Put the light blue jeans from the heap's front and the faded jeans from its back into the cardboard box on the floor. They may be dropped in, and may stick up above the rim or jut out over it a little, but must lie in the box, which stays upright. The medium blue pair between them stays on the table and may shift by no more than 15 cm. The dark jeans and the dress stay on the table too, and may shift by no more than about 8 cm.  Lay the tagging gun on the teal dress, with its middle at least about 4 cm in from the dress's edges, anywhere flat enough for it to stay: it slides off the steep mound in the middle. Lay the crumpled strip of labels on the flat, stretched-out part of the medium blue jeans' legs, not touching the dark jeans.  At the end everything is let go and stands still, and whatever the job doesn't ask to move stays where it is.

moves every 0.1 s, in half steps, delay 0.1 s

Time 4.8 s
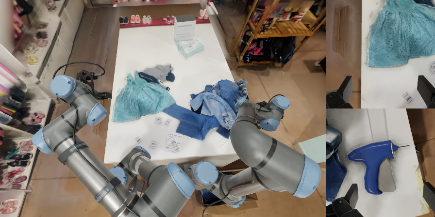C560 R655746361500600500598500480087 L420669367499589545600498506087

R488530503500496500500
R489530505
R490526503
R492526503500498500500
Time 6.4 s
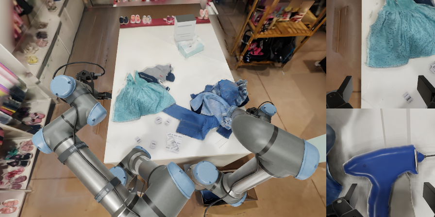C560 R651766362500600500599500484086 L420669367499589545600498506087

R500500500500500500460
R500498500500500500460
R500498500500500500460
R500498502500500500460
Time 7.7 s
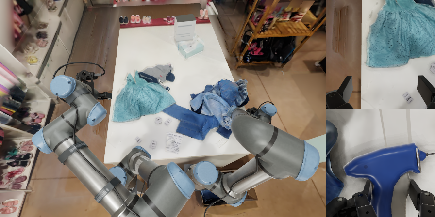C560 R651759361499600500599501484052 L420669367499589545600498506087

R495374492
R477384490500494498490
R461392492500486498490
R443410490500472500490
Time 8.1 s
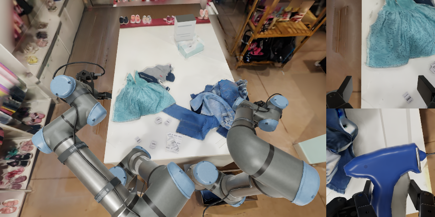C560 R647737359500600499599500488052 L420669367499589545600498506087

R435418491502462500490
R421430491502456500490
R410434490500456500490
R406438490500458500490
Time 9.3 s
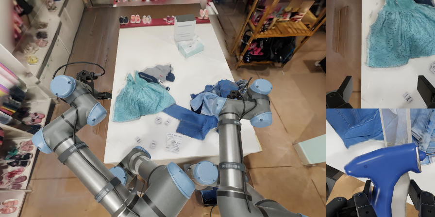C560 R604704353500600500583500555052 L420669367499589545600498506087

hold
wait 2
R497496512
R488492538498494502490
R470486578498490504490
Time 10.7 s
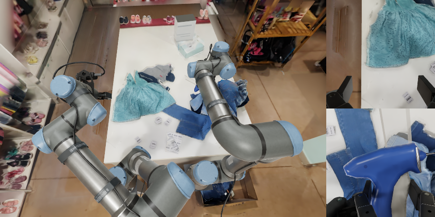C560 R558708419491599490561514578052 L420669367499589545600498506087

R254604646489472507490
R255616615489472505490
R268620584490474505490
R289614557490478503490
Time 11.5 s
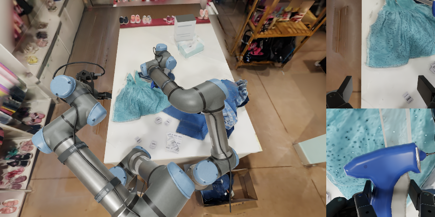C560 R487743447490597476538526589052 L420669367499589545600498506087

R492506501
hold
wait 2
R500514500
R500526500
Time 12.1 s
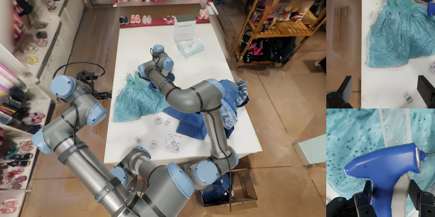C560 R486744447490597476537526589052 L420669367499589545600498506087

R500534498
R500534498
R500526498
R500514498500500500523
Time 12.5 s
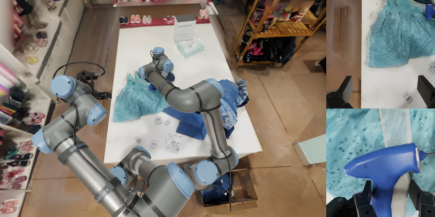C560 R486750447490597476537526589052 L420669367499589545600498506087

R500506498500500500523
R500502498500500500523
R500500498500500500517
R500500498500500500505
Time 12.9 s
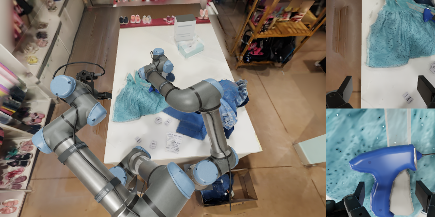C560 R486750447490597476538526589076 L420669367499589545600498506087

hold
hold
hold
hold
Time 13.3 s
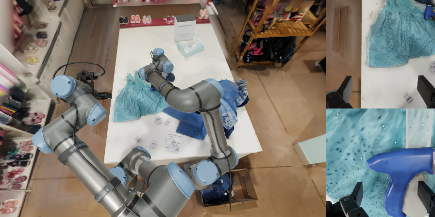C560 R486751447490597476538526589075 L420669367499589545600498506087

hold
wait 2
R500456500
R500410500
R517386474506504497500
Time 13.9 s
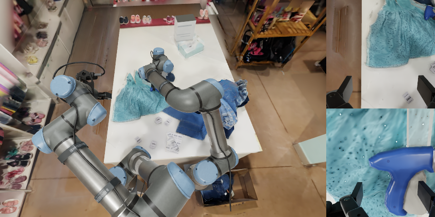C560 R486744446490597476538526589075 L420669367499589545600498506087

R534396444510508495500
R548404422513512493505
R548404422515512492505
R548404422515512492506
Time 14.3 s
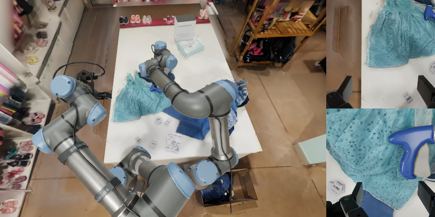C560 R493725435493598484544518588080 L420669367499589545600498506087

R548404422515510492500
R548406422513510493500
R550406422513512493500
R548406422513512493505
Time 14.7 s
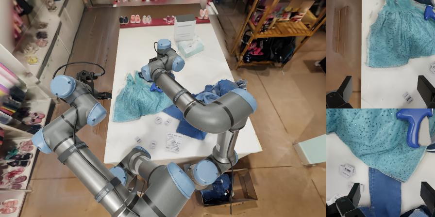C560 R502707420497600493551507586082 L420669367499589545600498506087

R548406422515512492505
R531440450510506495505
R514476480
hold
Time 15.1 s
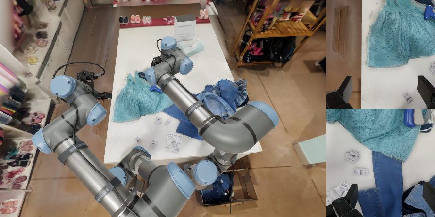C560 R508695410500600500555500584086 L420669367499589545600498506087

hold
hold
R512502503
R549508509
R604518515500502500500
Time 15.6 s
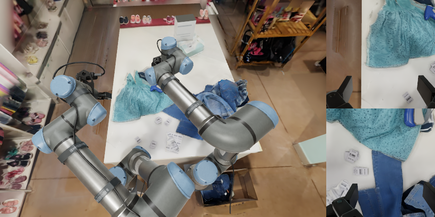C560 R511696411500600500555500584086 L420669367499589545600498506087

R661528515500504500500
R704536506
R734542489500506500500
R752546466
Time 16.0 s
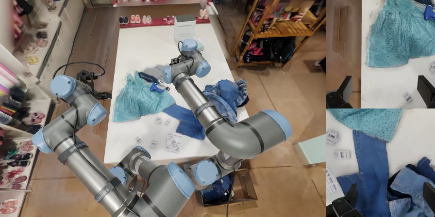C560 R545702412500600500557500582086 L420669367499589545600498506087

R757550440500506500500
R750552414500506500500
R730552392500506500500
R702548381500506500500
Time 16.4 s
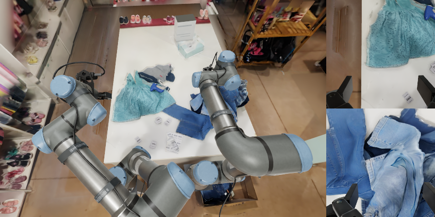C560 R591711399500600500560500580086 L420669367499589545600498506087

R668544379
R635538387
R595530409500502500500
R556518442
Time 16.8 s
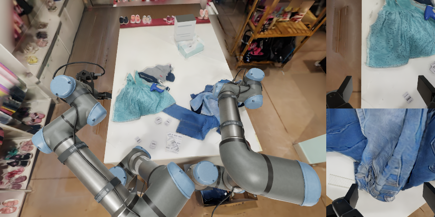C560 R618718378500600500562500579086 L420669367499589545600498506087

R523508475
R505502493
hold
hold
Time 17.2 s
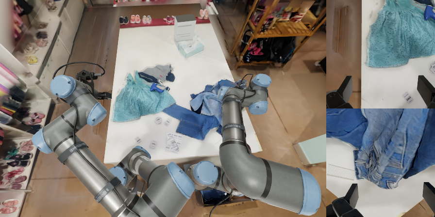C560 R620719375500600500562500578086 L420669367499589545600498506087

hold
R500514500
R500526500
R502534500
R502534500
R502534500
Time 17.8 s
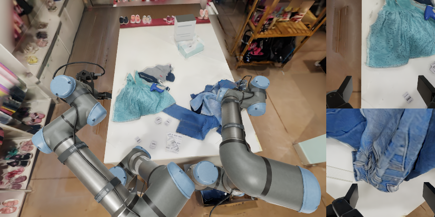C560 R621724375500600500562500578086 L420669367499589545600498506087

R500534500
R500532500500502500500
R500524500
R502524500
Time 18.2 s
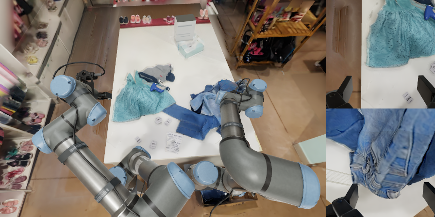C560 R621730375500600500563500578086 L420669367499589545600498506087

R502526500
R502534500
R500534502
R502534502
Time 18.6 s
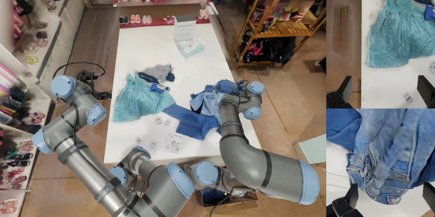C560 R621735376500600500563500578086 L420669367499589545600498506087

R502534500
R502534500
R500524500
R500512500500502500460
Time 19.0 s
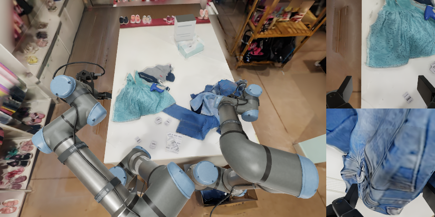C560 R621741376500600500563500578086 L420669367499589545600498506087

R500502498500502500460
R500502498500500500460
R500500498500500500460
R500500498500500500460
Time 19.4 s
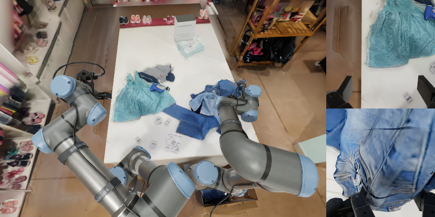C560 R621741376500600500563500578058 L420669367499589545600498506087

R500500500500500500460
R500500500500500500460
R500500500500500500460
hold
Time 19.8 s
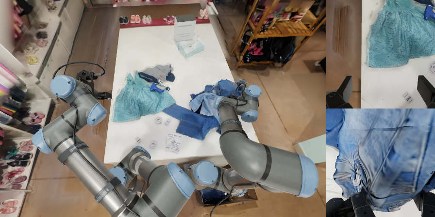C560 R621741376500600500563500577058 L420669367499589545600498506087

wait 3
R500454500
R500410500
R500372502
R500374502
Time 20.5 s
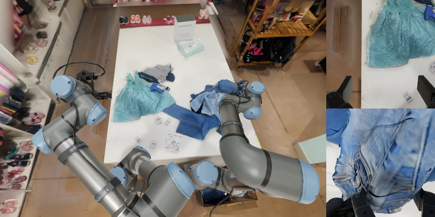C560 R621729375500600500563500577058 L420669367499589545600498506087

R500372502
R500374502
R504374498
R507376493
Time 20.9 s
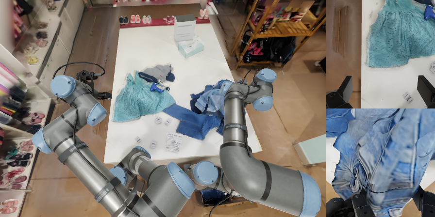C560 R621706375500600500563500577057 L420669367499589545600498506087

R516378484500508500490
R521380476500516500490
R530384464500526500490
R536388458502530500490
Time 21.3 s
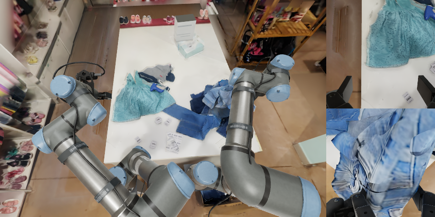C560 R625684371500600499569501572057 L420669367499589545600498506087

R541392451502534500490
R543394449502534500490
R544394447500534500490
R545396449500532500490
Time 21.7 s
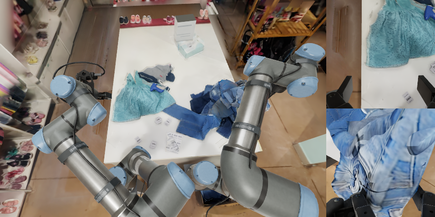C560 R633664362500600500583500555057 L420669367499589545600498506087

R529434469500520500490
R511472487500508498490
R500500500
hold
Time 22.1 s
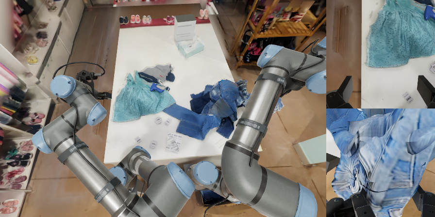C560 R636656358500600500588500548057 L420669367499589545600498506087

hold
hold
hold
hold
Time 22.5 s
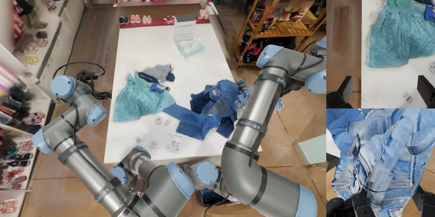C560 R636656358500600500588500548057 L420669367499589545600498506087

hold
hold
hold
hold
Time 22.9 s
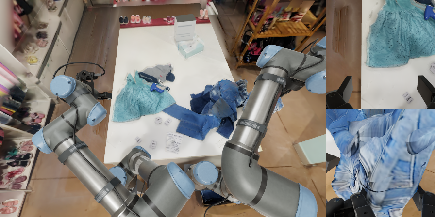C560 R636656358500600500588500548057 L420669367499589545600498506087

R504502498500504500490
R517510488500514500490
R535522474500532500490
R556534456500548502490
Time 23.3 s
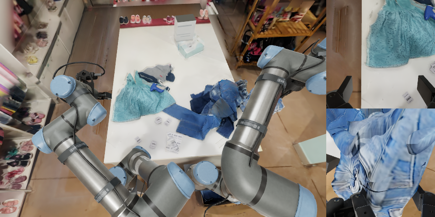C560 R639658356501600500591500540057 L420669367499589545600498506087

R570546440500562502490
R578554425500574500490
R583560410500582500490
R585566394500590500490
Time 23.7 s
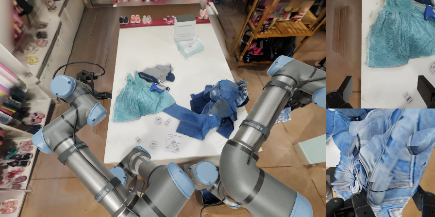C560 R653667343500600500600500497057 L420669367499589545600498506087

R583570380500594500490
R575572373500598500490
R566572366500596500490
R553570363500594500490
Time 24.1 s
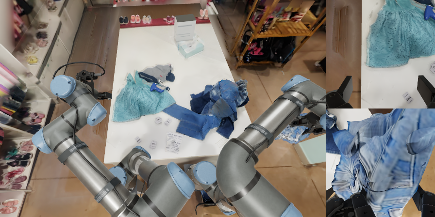C560 R667680320500600500580500440057 L420669367499589545600498506087

R542566367500588500490
R531560376500580500490
R522554389500570500490
R512544408500558502490
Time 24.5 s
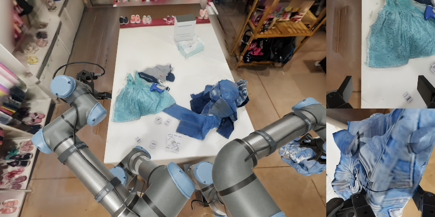C560 R674691297500600500539500408057 L420669367499589545600498506087

R507534431500544502490
R503522457500528500490
R502510482500512500490
R500502496
